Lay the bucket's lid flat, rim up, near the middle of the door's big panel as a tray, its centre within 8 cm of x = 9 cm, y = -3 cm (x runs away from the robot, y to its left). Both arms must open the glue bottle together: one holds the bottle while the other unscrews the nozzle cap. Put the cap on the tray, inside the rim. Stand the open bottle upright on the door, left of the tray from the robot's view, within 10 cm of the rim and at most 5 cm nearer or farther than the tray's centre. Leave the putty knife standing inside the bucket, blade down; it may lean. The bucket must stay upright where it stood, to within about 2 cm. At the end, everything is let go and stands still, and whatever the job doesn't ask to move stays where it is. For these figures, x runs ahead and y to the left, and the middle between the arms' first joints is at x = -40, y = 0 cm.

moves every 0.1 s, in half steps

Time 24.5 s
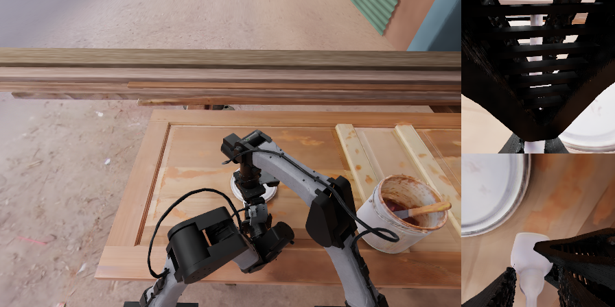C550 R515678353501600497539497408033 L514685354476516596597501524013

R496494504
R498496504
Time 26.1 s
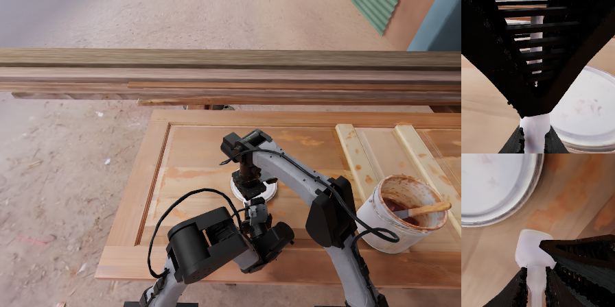C550 R514678354501600498556498417015 L514685354476516596597501524013

R500494500500362502490
R500494500500354502490
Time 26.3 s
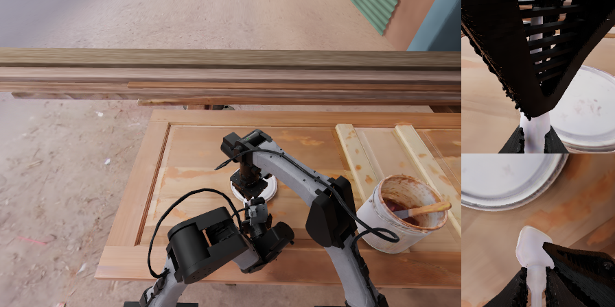C550 R514678354501600498579498439015 L514685354476516596597501524013

R500494502502348502490
R500494502502346502490
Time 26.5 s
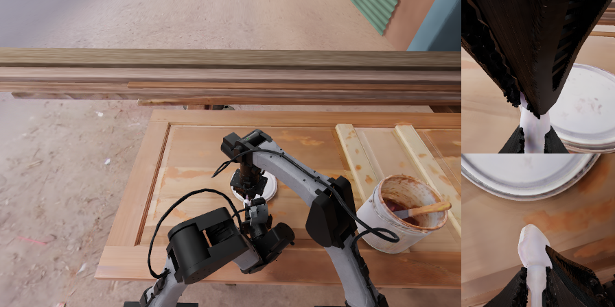C550 R514678354501600497595498470015 L514685354476516596597502524013

R498492504502344502490
R498492504502344502490
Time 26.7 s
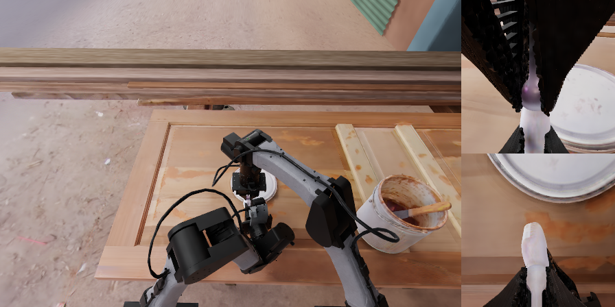C550 R514678353502600497600499506015 L514685354476516596597502524013

R496492504502344502490
R496492504502344502490
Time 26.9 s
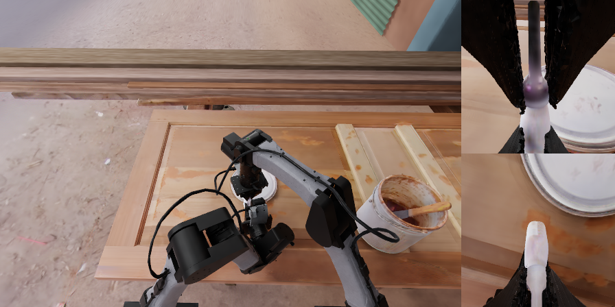C550 R514677353502600498591499541015 L514685354477516596597502523013

R496492504502344504490 L502498502
R493482509504386504490
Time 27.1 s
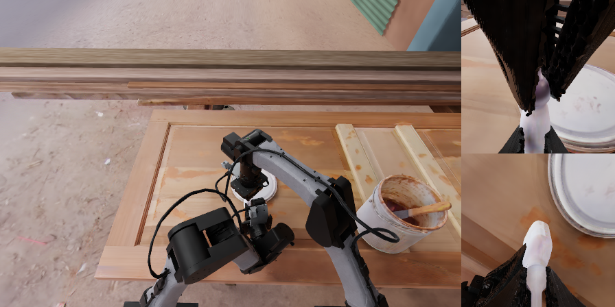C550 R515677353502600498572500570015 L514685354477516596597502523013

R489472513509428507490
R491458509513462509490
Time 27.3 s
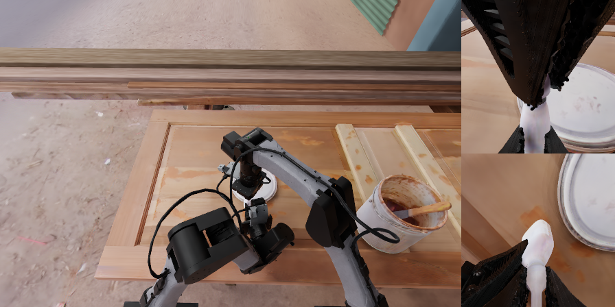C550 R514676354502600498559500581015 L514685354477516596597501523013

R494452505515480511490
R496454504513488511490
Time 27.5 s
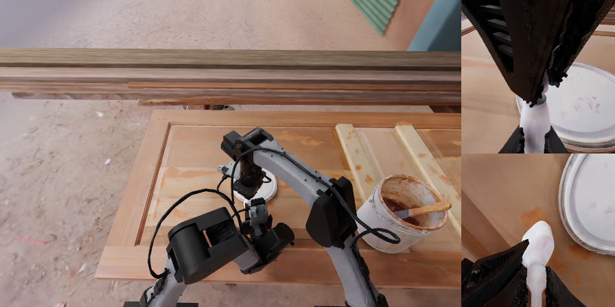C550 R514675354502600499556500583015 L514685354477516596597501523013

R496456504513492511490
R494462505511494509490
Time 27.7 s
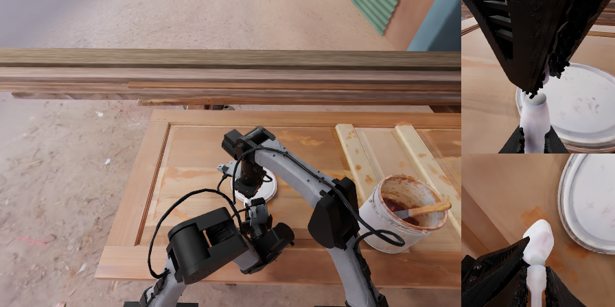C550 R514674354501600500555500584015 L514685354477516596597501523013

R496468504511496509490
R496472504509496507490
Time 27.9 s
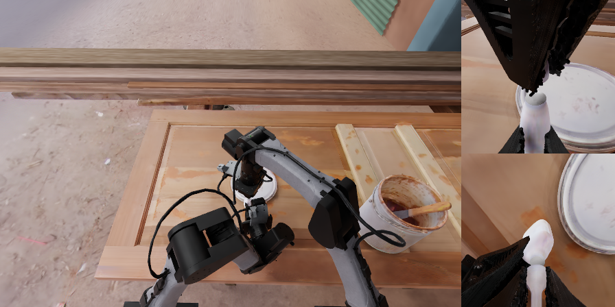C550 R514674354500600500554499584015 L514685354477516596597501523013

R496472504509496507490
R494472505509496507490
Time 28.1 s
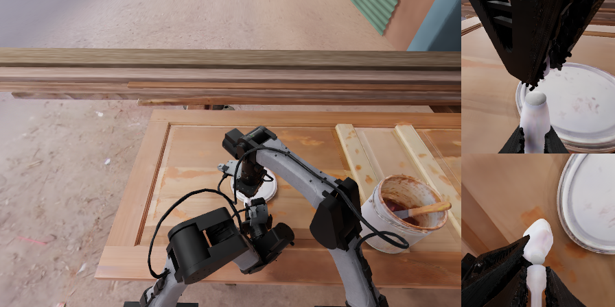C550 R514673354500600501554499584015 L514685354477516596597501523013

R494478505507498505490
R496490502
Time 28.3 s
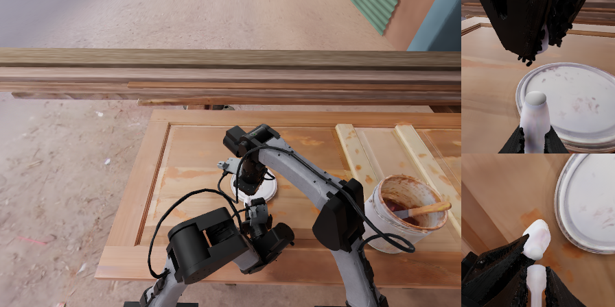C550 R514670354497600504553498585015 L514685354477516596597501523013

hold
R498504500
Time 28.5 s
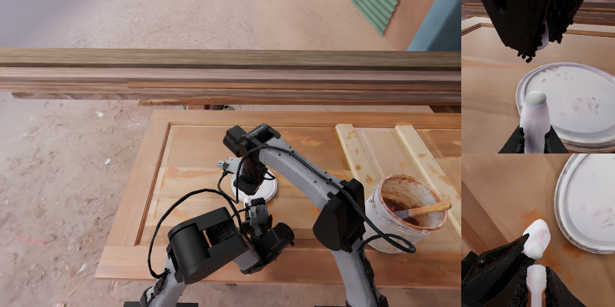C550 R514670354497600505553498585015 L515685354477516596597500523013

R498504500
R500504500
R500504500
R498504500
R498504500
R498504500
R498504500
R498504502
R498504500
R498504500
R498504502
R500504502
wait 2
R502516520502508502490
R506528540502514504490
R527554566500524502490
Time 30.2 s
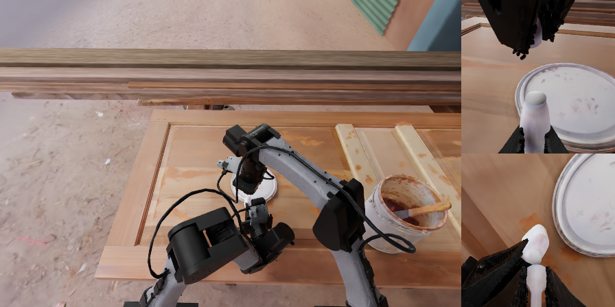C550 R513670356496600506554497584015 L515685354477516596597500523013

R545580582496532498490
R558598599494540497490 L498496522497508494490
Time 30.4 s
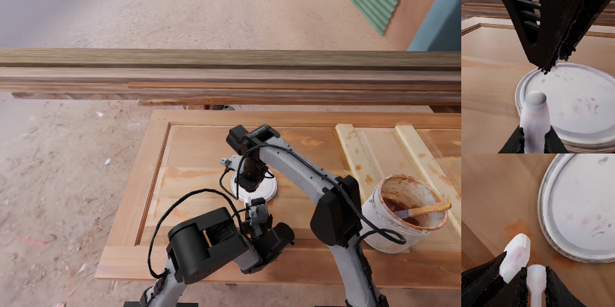C550 R515674360497600506558497582015 L515685354477516596597500523013

R559600603494540499490 L494492543497516488490
R543600582496530498490 L464484576499516486490
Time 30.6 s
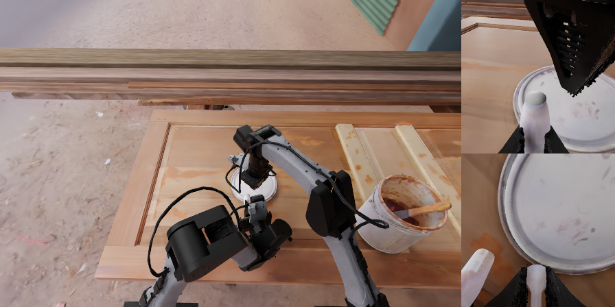C550 R521685370499600503567498574015 L513685358478518596598500522013

R528600559496522498490 L431480594501514486490
R517586528494514497490 L414476601509512489490
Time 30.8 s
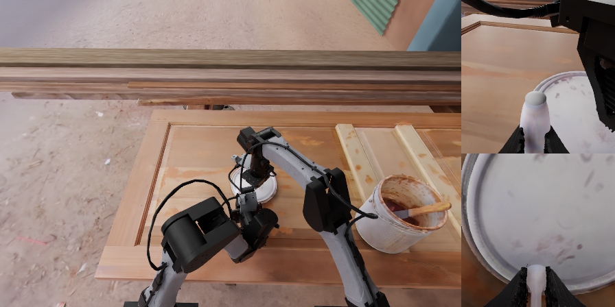C550 R523692374500600502570499571015 L505686366477519595597500524013

R509574513494508497490 L414468599515516490490
R512552503494506497490 L418492581516510494490
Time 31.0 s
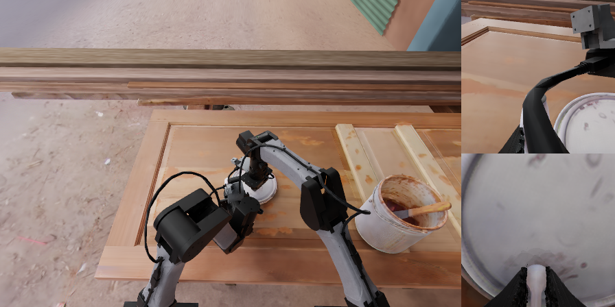C550 R523697375500600502570499571015 L495684374475517595597497526013

R516540496494506497490 L416528563512506499490
R519534492492506497490 L451558533504508504490
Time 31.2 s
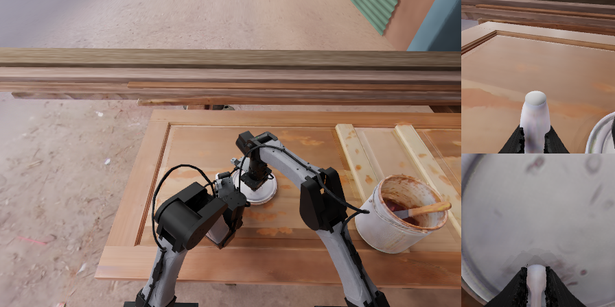C550 R522697375500600502570499571015 L489686378473516595596498528013

R519532490491506495490 L483564510500510502490
R517526492492506497490 L508540499502514498490
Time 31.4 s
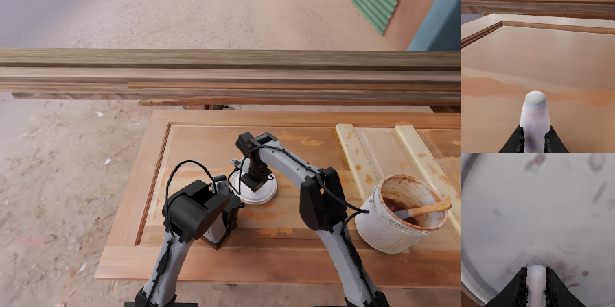C550 R522698375500600502570499571015 L484695380471518594596503529013

R517526492494506497490 L514522499504512496490
R517526492494506497490 L516506500505512493490
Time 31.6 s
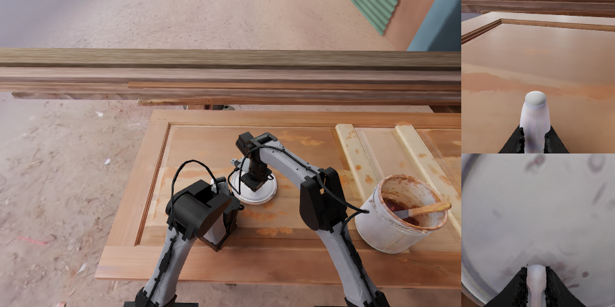C550 R523699375500600502571499571015 L484696380472517594596502528013

R519524492492506497490 L516506500504512496490
R516516494494506497490 L514504501502512496490
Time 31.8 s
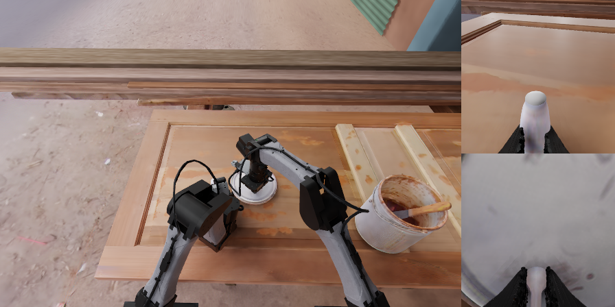C550 R523700374501600501571499570015 L484696380472516595596502528013

R512510499496506498490 L514504499502510498490
R510508497 L516504498500510498490
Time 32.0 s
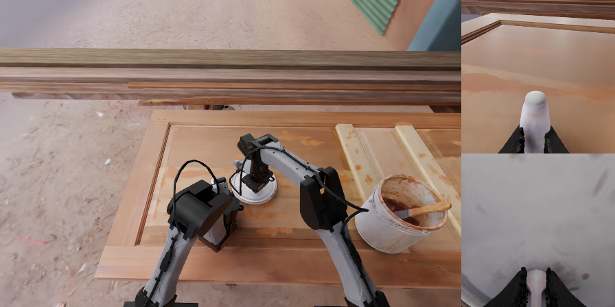C550 R524701375501600500572499569015 L484696380472516595596502528013

R506506495 L514504499500510496490
R501504494 L512504499500510496490
